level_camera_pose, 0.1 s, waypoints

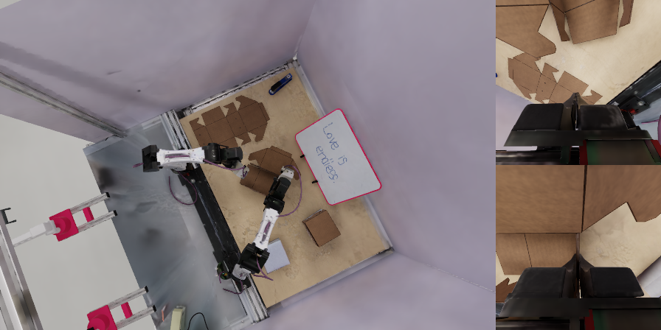R 158 1433 18, 23 86 45, 91 -3 -41, 3. L -86 1354 163, 33 94 -3, -57 18 -80, 0. Camera 1490, 0 100 9, 100 0 0
R540858255523586545591497459003 L479839291533594497443518420000

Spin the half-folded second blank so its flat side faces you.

R540857260519583553593501464000 L482840289545588489428529436000
